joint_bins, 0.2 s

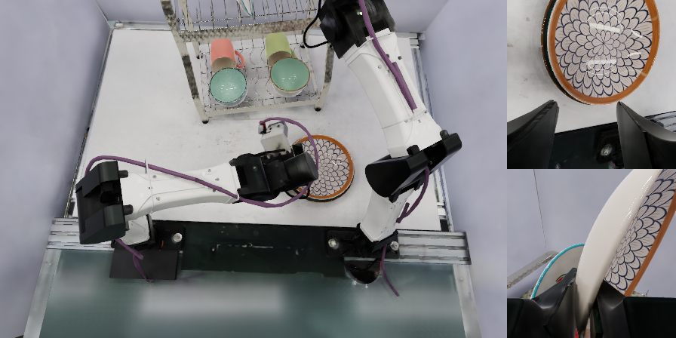R joints 29 114 129 1 -13 4, 493 9 534, 71 65 29, 67 -74 0, 10. L joints -73 99 75 -33 -25 -80, 167 -99 138, 55 -34 -76, 11 -87 47, 60. Camera -38 -2 827, 30 1 -95, 4 -100 0

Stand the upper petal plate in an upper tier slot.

127 126 122 128 126 127 0 128 128 128 128 128 128 168
